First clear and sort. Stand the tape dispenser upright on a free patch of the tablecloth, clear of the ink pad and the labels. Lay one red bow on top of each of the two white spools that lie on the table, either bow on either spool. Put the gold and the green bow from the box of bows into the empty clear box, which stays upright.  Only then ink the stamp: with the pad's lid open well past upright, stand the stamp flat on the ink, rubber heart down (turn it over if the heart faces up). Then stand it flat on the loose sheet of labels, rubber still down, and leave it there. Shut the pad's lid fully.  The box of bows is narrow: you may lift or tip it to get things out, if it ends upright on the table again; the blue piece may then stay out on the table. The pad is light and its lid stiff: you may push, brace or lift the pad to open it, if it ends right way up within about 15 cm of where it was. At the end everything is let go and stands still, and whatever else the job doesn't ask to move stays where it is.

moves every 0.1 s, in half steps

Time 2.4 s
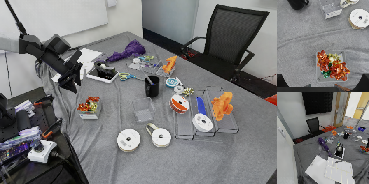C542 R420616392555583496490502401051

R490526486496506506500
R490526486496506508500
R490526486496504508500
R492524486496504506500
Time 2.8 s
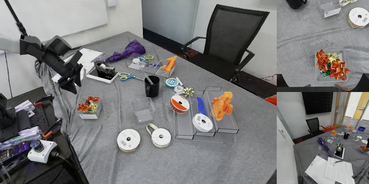C542 R419618391554584495489501401051

R492518490496504506500
R496508496
hold
hold
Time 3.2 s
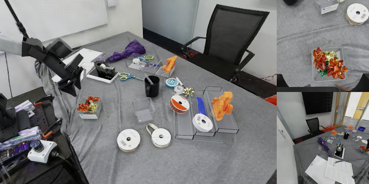C542 R418620390552585493487500401051

R500496502
R500496502
R500496502
R500496502
R500496502
R500496502
R502496502
R502496502
hold
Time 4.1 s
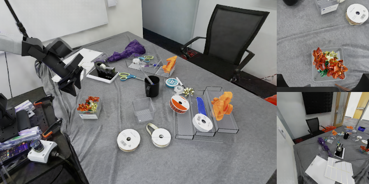C542 R418620390553585493487500401051

hold
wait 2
R526512498510494506495
R552524497522490514495
R572538497530486521492
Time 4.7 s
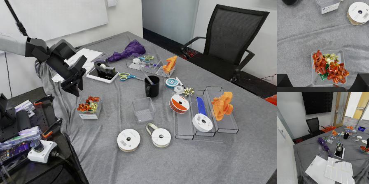C542 R423622389548588496486503401043

R576544503534482521492
R558544519528480510495
R542544529520482502500
R528538528514486498496
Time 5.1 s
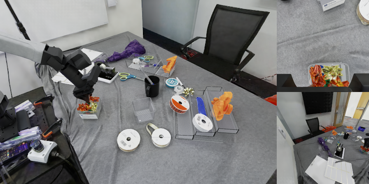C542 R431630388540591506489511401037

R528534522510490496500
R524520518506492494500
R520508514506494492505
R516498512504494492492
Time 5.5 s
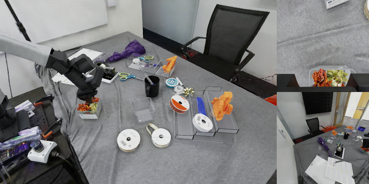C542 R433634389539592508490513401030

R514498510504496492495
R510498508504494494492
R510498506504496494492
R506500506504496496495
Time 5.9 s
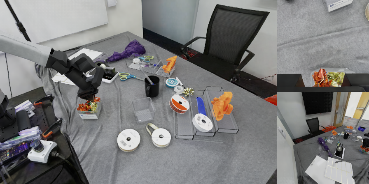C542 R434633390542590510492514401022

R502500506502496498492
R498502504502498500495
R496502500500500502495
R496478500500500502506
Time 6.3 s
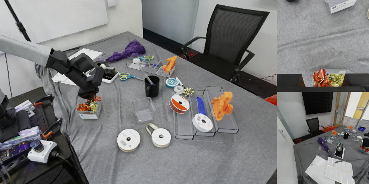C542 R435633391542590511493515401022

R494450502
R496416504
R498384504
R496362504
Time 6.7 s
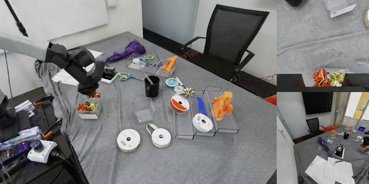C542 R436624391542590511493515401022

R488356502
R488388484502514496500
R493424464504526494500
R495460444506538492500
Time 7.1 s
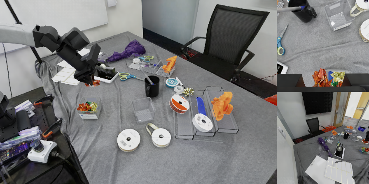C542 R439608392549587512491519402022

R507478430508546490500
R505488442506538492500
R515482448504536486500
R523474458504534482500
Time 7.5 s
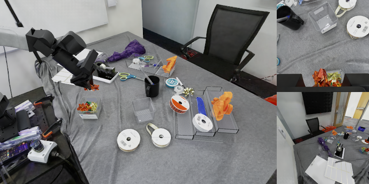C542 R440608384552585507476522406022

R523470458506534480500
R519472462504528482500
R517474464502526484500
R515476470502524486500
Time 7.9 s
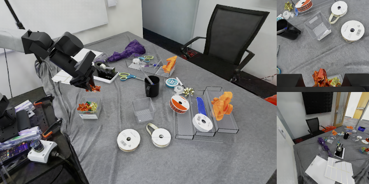C542 R443607380557582503467526409022

R513478470502524488500
R511478466502522488500
R509478466502522488500
R509478468502522488500
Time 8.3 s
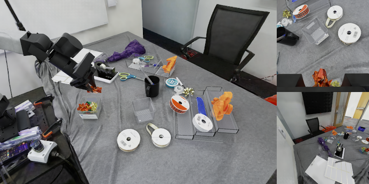C542 R445606377560580500462529412022

R509478470502520488500
R506478476500516490500
R502478480500514492500
R500480482498512494500
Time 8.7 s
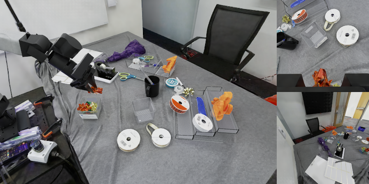C542 R446606376562578499459531414022

R498480484498510494500
R496482484498510496500
R496482486500508496500
R496484488500508496500
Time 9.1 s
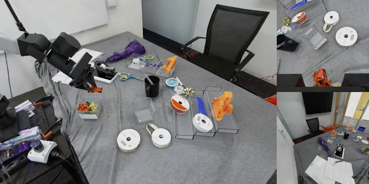C542 R446604375564577497458531415022

R496490490
R496500494
R496506498
R496508500
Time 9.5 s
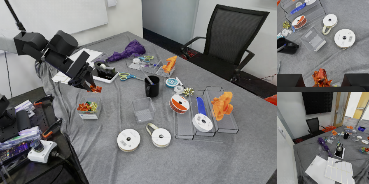C542 R446603374565576495456532416022

R496508500
R498506500
R498504500
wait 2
R508506488510508496500
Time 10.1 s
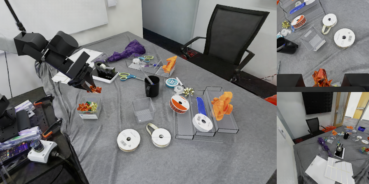C542 R446603374564577495456532416022

R518508476520520492500
R527510466530528489500
R537504469534530483500
R544496475538530479500
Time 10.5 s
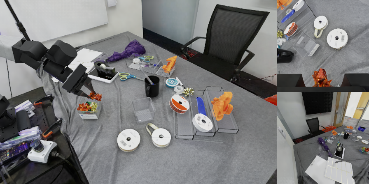C542 R447607366564576493444541428022

R548494481538530475500
R550494481540530475500
R550496479540530475500
R550498479540530477500
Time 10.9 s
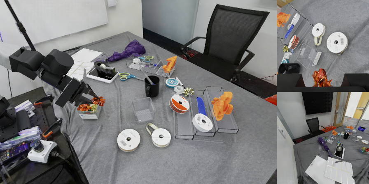C542 R452607360570571493437557447022

R550502477540532477500
R555514471540532479500
R557524465540532479500
R561530455540532479500
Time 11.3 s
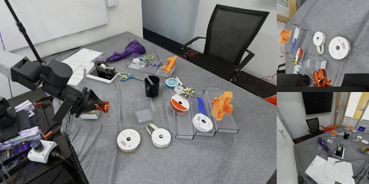C542 R458609353574566491435570471022

R561532453538532479500
R563530453538530477500
R563528455538530477500
R567534461534526477500
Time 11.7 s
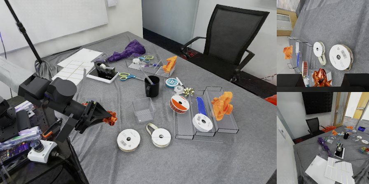C542 R465616344577563488437577495022

R567540467530522481500
R568546481520512484500
R568542491512504486500
R566524497506500484500
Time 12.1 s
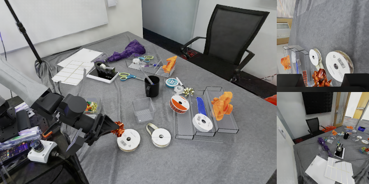C542 R471628340576563487437578509022

R556512499502498484500
R542508503500498484500
R534512505500496488500
R528510506500496490500
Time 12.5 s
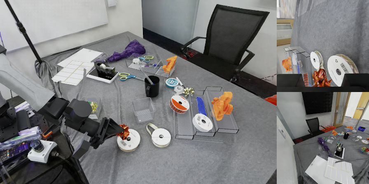C542 R475631339579560487440580509022

R524512508500496492500
R522512508500496492500
R522512508500496492500
R520516508502496494500
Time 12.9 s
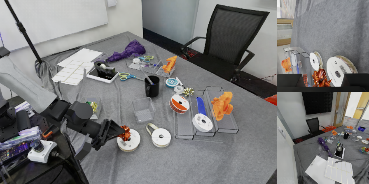C542 R476633339579560486441580509022

R518520508502496494500
R516518510502496494500
R516512510502496494500
R514506510502496494500
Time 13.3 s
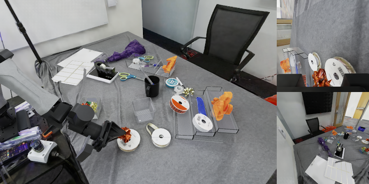C542 R476635338579559486442581509022

R514506510502496496500
R512506510502496496500
R512508510502496496500
R512508510502496496500
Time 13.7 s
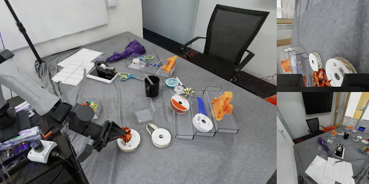C542 R477635338580559487442581509022

R510506510
R508500508
R508492504
R506492502
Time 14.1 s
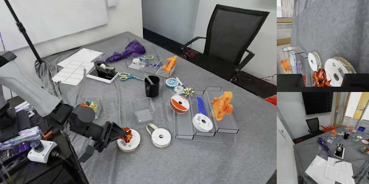C542 R477636339581558488443582510022

R504496500
hold
hold
hold
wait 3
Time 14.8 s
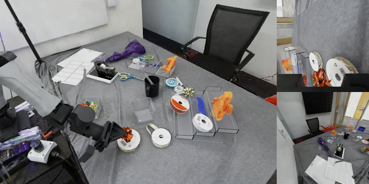C542 R478635339581557488443582509021

R500502500500500502540
R500500500500500502540
R500500500500500502540
R496504500500500502519
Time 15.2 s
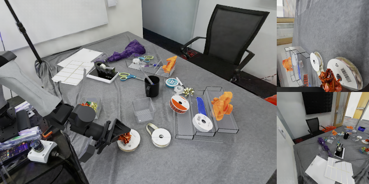C542 R478635339581557488444582509070

R496506502500500502505
R496506500
R496504500
R496504502
R480506504
R466508505
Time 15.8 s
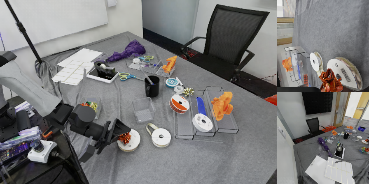C542 R477636339581558488443582510073

R452508507
R452492507
R448438507496498492500
R434410511496498492500
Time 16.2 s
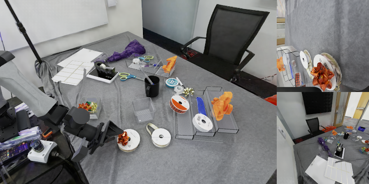C542 R468639341578562489439578511072

R432386509492494490500
R436376505488492490500
R444400501476484498500
R442434503468478507500
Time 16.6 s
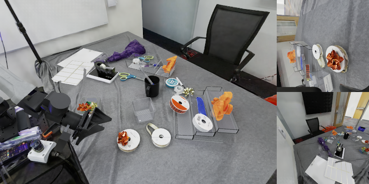C542 R460621343582556488444583503072

R440462505462472517500
R436472507458468521500
R436472509456468521500
R440464511454466517500
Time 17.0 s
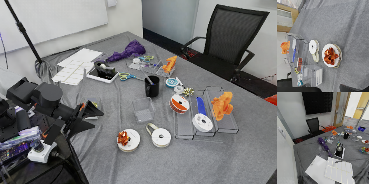C542 R452617344578562489438575480072

R446462517452466515500
R450464519450466513500
R454472525450466513500
R454480527450466513500
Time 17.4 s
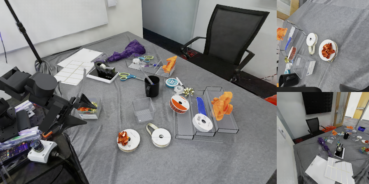C542 R445614349575565490439564454072

R453488529450468511500
R451494529450470511500
R449502533450470511496
R445512533450472515500
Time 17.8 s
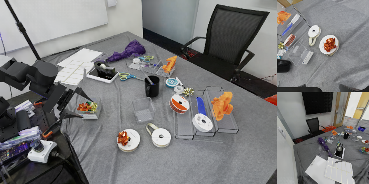C542 R440614357574566489447549431068

R443518533450472515495
R445518531450474515500
R446516527448474513500
R448512525448474513500
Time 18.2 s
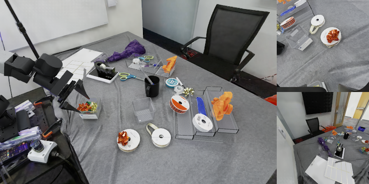C542 R434617366571569487457528414066

R448510525448474511500
R448510523450476511500
R448510523450476511495
R450510521450476511495
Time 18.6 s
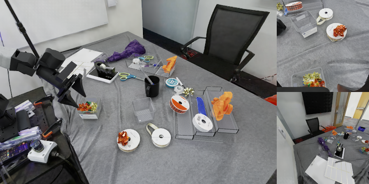C542 R427620374570570484472505404061

R462504503462484507500
R466506499464486507500
R468506497466488507500
R466508503466488507500
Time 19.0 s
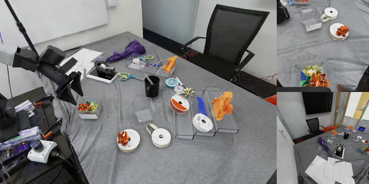C542 R423621378569569480482490402061

R472508502474490506500
R476510496476494506500
R480512494478494506500
R478512494478494506500
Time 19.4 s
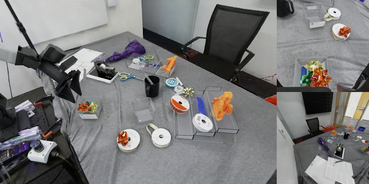C542 R421621381569569478488481403061

R478512500480492506500
R480508500480494506500
R480510498480494506500
R482508494482496506500
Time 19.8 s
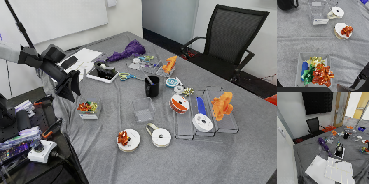C542 R418623383568569476493474404061

R488502492486498502500
R494498488490500500500
R496498488492500500500
R496498488494500500500
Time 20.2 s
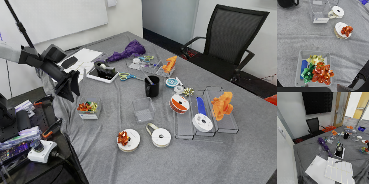C542 R418623383568569475494471404061

R496498490
R496498490
R496500492
R496500494
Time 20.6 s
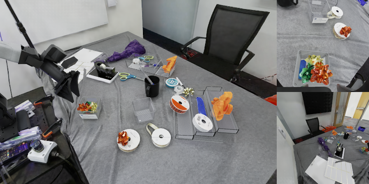C542 R417623382568568474494469405061

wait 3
R502496502
R502496502
R502496502
R502496502
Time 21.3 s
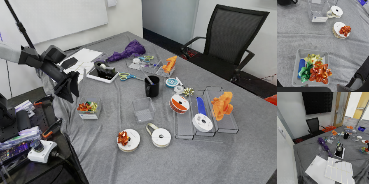C542 R417623382568568473495468405061

R502496502
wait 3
R516520500
R530542499
R542554497
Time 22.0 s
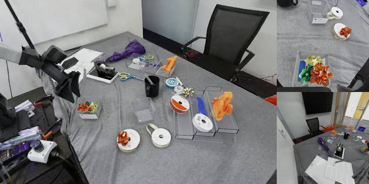C542 R419625382568568473494468405061

R546562491
R544550493
R544536499504496496500
R534524505506496496500
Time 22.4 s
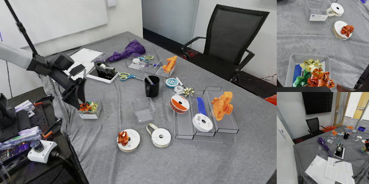C542 R424632379567568471494467406061

R522518508506496498500
R514514508504496500495
R510514506504496500495
R508516504502498502492
